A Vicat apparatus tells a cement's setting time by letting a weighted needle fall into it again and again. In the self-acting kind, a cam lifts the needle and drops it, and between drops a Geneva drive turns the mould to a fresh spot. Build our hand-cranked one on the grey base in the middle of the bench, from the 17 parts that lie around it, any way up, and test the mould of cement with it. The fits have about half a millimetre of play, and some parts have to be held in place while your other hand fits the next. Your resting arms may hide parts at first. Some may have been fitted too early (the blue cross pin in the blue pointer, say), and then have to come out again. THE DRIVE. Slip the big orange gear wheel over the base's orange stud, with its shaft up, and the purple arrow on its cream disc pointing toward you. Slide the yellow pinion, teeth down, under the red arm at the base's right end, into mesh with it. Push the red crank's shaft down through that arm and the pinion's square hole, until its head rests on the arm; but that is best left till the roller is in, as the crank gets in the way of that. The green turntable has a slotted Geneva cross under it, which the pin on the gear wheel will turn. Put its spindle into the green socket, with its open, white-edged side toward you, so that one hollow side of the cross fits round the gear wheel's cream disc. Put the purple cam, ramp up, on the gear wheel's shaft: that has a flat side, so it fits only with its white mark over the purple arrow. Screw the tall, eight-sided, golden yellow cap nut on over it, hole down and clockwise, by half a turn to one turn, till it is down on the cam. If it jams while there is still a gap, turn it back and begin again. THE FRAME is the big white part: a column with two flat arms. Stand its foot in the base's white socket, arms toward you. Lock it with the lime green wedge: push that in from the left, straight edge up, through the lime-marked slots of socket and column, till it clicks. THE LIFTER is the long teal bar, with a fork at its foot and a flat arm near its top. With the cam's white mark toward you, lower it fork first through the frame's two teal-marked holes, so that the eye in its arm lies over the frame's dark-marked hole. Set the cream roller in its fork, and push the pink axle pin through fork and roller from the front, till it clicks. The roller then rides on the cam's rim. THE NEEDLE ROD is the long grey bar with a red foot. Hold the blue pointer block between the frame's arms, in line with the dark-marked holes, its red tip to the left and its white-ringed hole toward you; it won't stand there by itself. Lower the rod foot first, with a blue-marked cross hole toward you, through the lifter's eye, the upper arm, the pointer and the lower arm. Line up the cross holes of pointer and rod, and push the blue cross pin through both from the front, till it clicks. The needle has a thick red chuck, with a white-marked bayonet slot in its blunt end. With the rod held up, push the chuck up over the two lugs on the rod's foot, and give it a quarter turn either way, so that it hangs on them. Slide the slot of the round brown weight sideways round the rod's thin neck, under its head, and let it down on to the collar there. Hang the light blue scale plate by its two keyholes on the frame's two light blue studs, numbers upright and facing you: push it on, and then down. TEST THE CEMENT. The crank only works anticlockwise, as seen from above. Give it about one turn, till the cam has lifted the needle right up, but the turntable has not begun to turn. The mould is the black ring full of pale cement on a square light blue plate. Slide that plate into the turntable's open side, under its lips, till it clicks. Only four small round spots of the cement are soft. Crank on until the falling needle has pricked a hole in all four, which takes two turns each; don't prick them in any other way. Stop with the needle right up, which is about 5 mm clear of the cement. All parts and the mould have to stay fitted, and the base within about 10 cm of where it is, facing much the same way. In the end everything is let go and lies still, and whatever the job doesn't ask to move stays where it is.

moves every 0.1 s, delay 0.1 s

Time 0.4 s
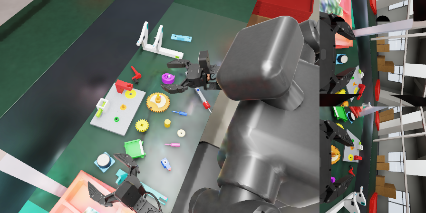C558 R498679402406527519520500598108e641654361 L450680309423526559561499580108e571656223

R470497459507473500500e486510550
R474501458509470498500e482507558
R480505461512469496500e478502564
R488510466514468494500e475495568
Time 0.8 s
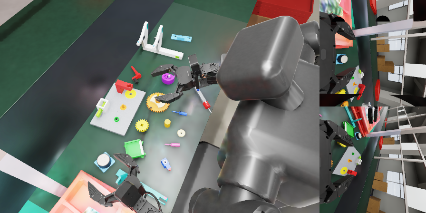C558 R487679384406528484480489597108e635656381 L450680309423526559561499580108e571656223

R496516477516468491500e472487570
R505521492518470488500e470477570
R512522511521473486500e470467567
R518521530522475484500e471458562
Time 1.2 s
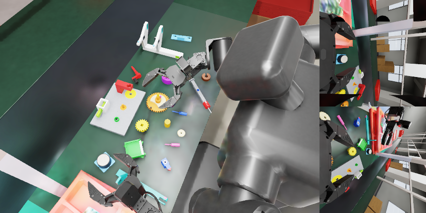C558 R489688376430553451433475570108e623647411 L450680309423526559561499580108e571656223

R523516549523479482500e474449556
R526508567524485481500e478442548
R530498579524489480500e483438538
R533486587522493480500e488436529
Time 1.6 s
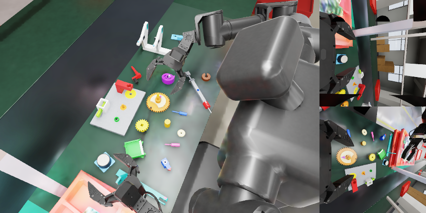C558 R502693400463583459411481542108e615626431 L450680309423526559561499580108e571656223

R534473589521498481500e494435520
R535463586520502483500e499438512
R536457579518504485500e503443505
R535455570515506487500e506451499
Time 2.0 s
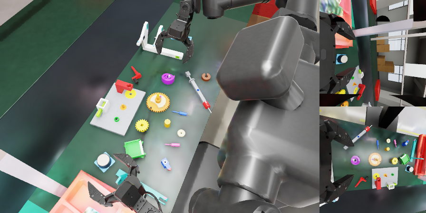C558 R515683430485597481408493538108e612605437 L450680309423526559561499580108e571656223

R531456557512507490500e507457496
R528462543509507492500e506465495
R522471530507505494500e506476495
R513482517504503497500e503487497
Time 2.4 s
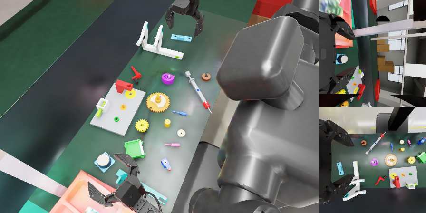C558 R529666453499600498411500546108e615589436 L450680309423526559561499580108e571656223

R505493507e501495499
R502498503
hold
hold
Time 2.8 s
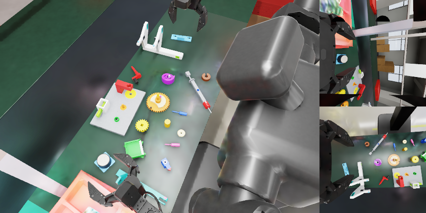C558 R530664454500600500411500546108e616586435 L450680309423526559561499580108e570656222

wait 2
L501498502494505499500
L503497504488510497500
L501490505486513498500e462496470
L501489505486513499500e456497472
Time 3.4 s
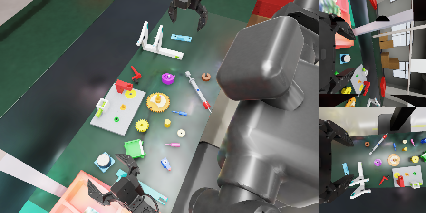C558 R530664455500600500411500547108e616586435 L451681310430536562568505573108e564656218

L500490504486513499500
L501491505486512499500
L500490505486512499500
L501489506486513499500
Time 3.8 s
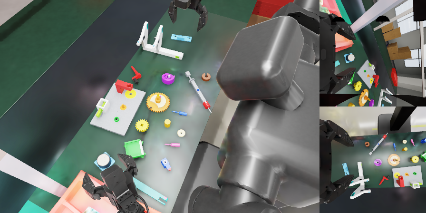C558 R530664455500600500412500547108e616586435 L453679313447555564582516554108e542655209

L498488505486512500500
L499489505486512499500
L500490506487513499500e430482502
L499490506487513499500e431474503
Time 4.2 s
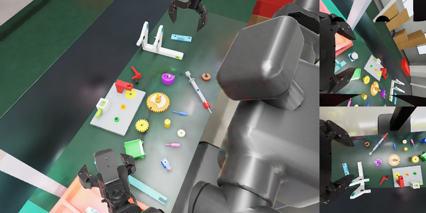C558 R530664455500600500412500547108e616586435 L455676315461569561592522534108e516652209

L497492503485512499500
L497491504486512499500
L498491505486512498500
L499493505486512498500e447454516
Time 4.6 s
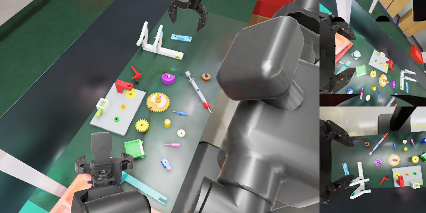C558 R530664455500600500412500547108e616586435 L456675316473581552596523515108e494641212

L498492505486512499500e453448516
L497493503486512499500
L498493503485512498500
L499494503485512498500e470457527
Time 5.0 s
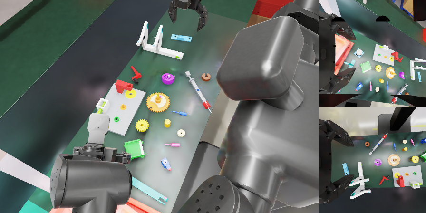C558 R530664455500600500412500547108e616586435 L457672318486592536598519490108e475622221

L499494503485512498500
L501494504485513498500
L501495503485513498500
L500496502485512498500
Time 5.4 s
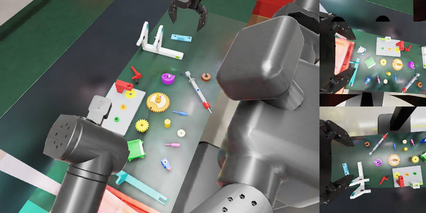C558 R530664455500600500412500547108e616586435 L458670320496598517594510468108e466606233

L499495502485512498500
L499495502485512498500
L497497500491506500500
L497499499e500488506
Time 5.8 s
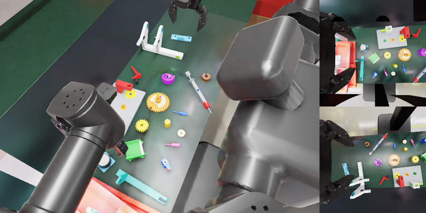C558 R530664455500600500412500547108e616586435 L459669321500600500589500453108e462594243

Le501494500
L498499501
hold
hold
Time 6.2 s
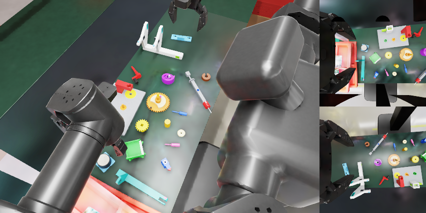C558 R530664455500600500412500547108e616586435 L458668320499600499589500454108e462592244

hold
hold
R493506488499495500460 L502501499504497499500
R486512476498490500460 L504502499509494498500
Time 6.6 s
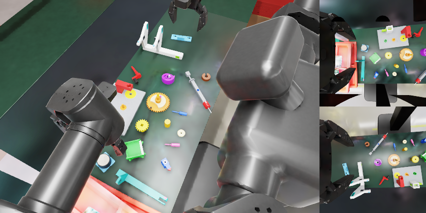C558 R530664454500600500411500546106e615588436 L458669321500600500589501455108e462593243

R481517468497487500460 L505503498510493498500
R487511479498492500462 L503502499506496499500
R486511478497492502479 L503501499506496498500
R483511476497489501489e487543500 L504502498509494498500e508510479
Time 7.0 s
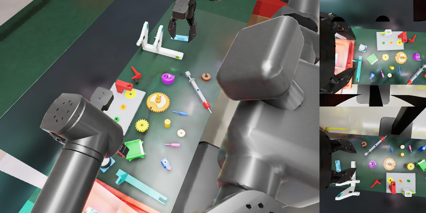C558 R525669445501600497406502533060e612602438 L460670320501599511592503462108e464599236

R480515468496487501500e482541500 L504502497510492498500e511510475
R485509480498492502500 L502500499506495499500
R487508481498492501500 L502501500506496499500
R484512476498489501500 L504502499509494499500
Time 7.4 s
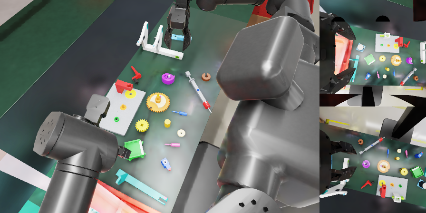C558 R519674435502600494402503518053e606615438 L461670320502597524596505471108e468603227

R480516469496487501500e481516500 L503502497510492499500
R488509481498492501500e488501502 L502501498506496499500
R488507482499492501500 L502501498506496499500
R485511476498489500500 L504502499508494498500
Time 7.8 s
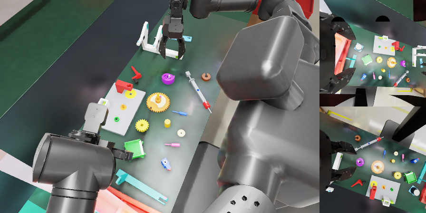C558 R514678426502600491400502503053e600620437 L462671319502594535598506480108e473606219

R481516469497487500500 L504503497509492498500
R487510481498492501500e486500502 L502502498506496499500e513497483
R488509481498492501500e486495503 L502502497506496499500
R486510480499490500500 L503502497508494499500
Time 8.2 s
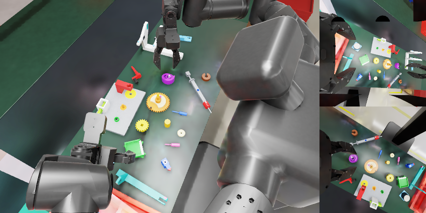C558 R509683417503599488401502489053e593625437 L463671319500589546599506488108e479606211

R481515470497487500500 L505504495509492498500
R488509480498492500500 L505504497505495498500
R489509482498493500500e485498500 L504504497505496498500
R487511481498492501500e482496501 L504502499508495499500
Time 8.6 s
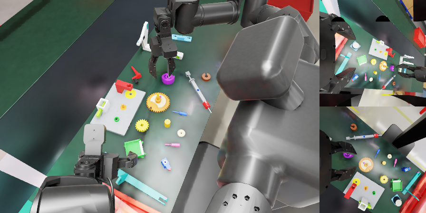C558 R503688408505599485403501475053e586628436 L464672319498583555600505497108e487606204

R488511480499491500500 L504504495507494498500
R490509483499493500500 L505504497505496498500
R492506488499495501500 L503503498503497499500
R496507493e494493502 L503503498503497499500
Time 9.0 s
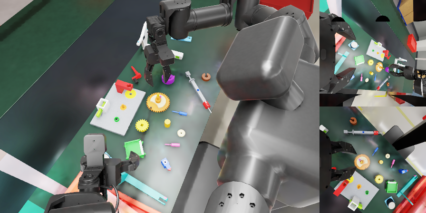C558 R500691402507599484406501466053e581628435 L465673318495579561600503504108e493605199

R497509495e496491503 L503502498504497499500
R500509499 L503503498504497499500
R499508498500499500500 L503503498504497499500
R499507497 L503502498503497499500
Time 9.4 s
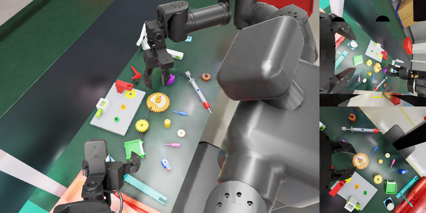C558 R499695401506599484406500465053e580626436 L466673317493574566600501509108e497604197

R499508496 L503502498503497499500
R499508496e496494501 L503502499503497499500
R499507496e495492502 L502503498502498499500
R500502501 L502501499
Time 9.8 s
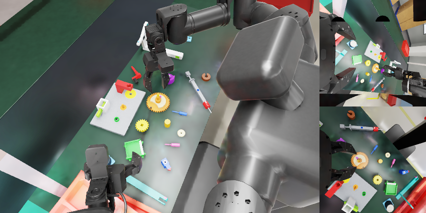C558 R499698399506598484407500464053e579626436 L466674317491572569599500513108e500603195

hold
hold
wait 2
R499510497500499500500
R499520495
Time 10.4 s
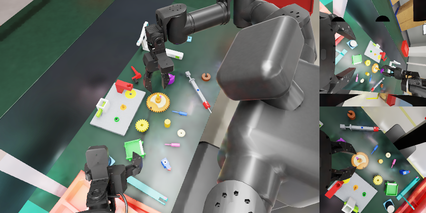C558 R499699399506599484407500464053e578626436 L466674317491572569599500513108e500603195

R501526493
R502524494
R502516496
R502513496
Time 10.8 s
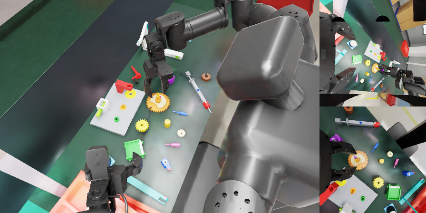C558 R499707398506599484407500464053e578628435 L467674317491572569599500513108e500603195

R501512497
R501512496
R500510497
R501508497e497498500
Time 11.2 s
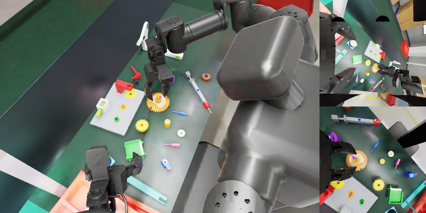C558 R499712397506599484407500464053e577629434 L467674317491572569599500513108e500603195

R501507497e497498500
R500506499
R500507499
R500506498
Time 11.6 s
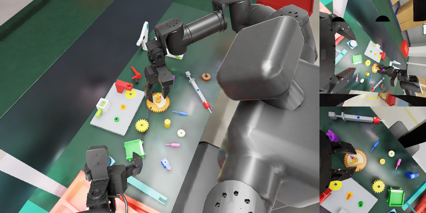C558 R499714397506599484407500464053e577629434 L467674317491572569599500513108e500603195

R501504498
R500502499
hold
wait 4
R500500499500500500460
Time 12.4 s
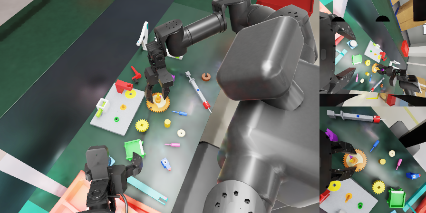C558 R500715396506599484407500463053e577630434 L467674317491572569599500513108e500603195

R500500499500500500460
R500500500500500500460
R500500500500500500473
R500500500500500500473
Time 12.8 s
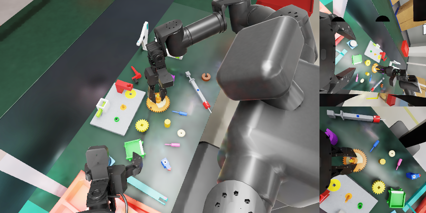C558 R500715396506599484407500463027e577630434 L467674317491572569599500513108e500603195

R500500500500500500473
R500490500
R500480500
R498473501
R497472502
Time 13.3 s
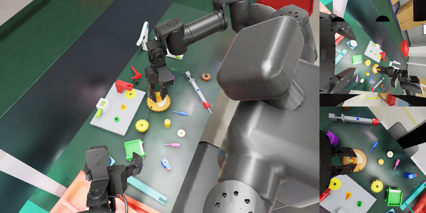C558 R500710396507598484407501463027e577628434 L467674317491572569599500513108e500603195

R498483502
R498493503
R500498502
R500498502
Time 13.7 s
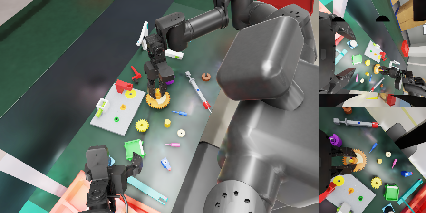C558 R500706396507599484407500463027e577627435 L467674317491572569599500513108e500603195

R500498502
R500498501
R499498501
hold
hold
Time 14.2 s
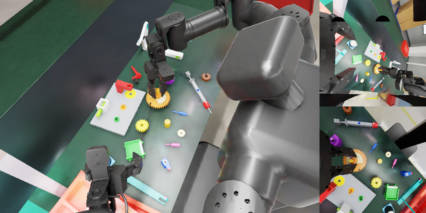C558 R500705396506599484407500463027e578626435 L467674317491572569599500513108e500603195

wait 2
R496494503494505501490
R492488506488510502490
R490486512487513502490
R490486510487513502490
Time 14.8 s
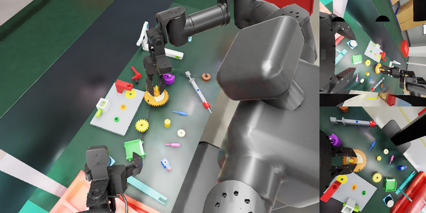C558 R497702397503596472404495472027e580625436 L467674317491572569599500513108e500603195

R489488506488513501490
R489489503489514501490
R488491497490515500490
R488492495491515499490
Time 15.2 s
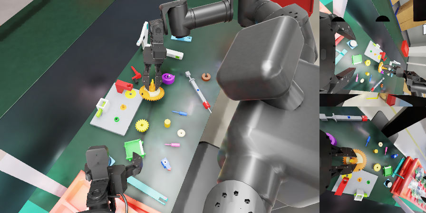C558 R492696399493589455401490497027e583624437 L467674317491572569599500513108e500603195

R486494488491515499490
R485495484492516499490
R486496481493516498490
R485496479494516497490
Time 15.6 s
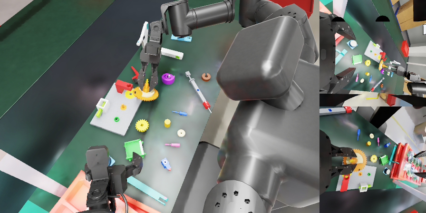C558 R485693393482584448403493522027e583625436 L467674317491572569599500513108e500603195

R484496478495516497490
R484495477496515497490
R484495477498515495490
R483494476500515495490
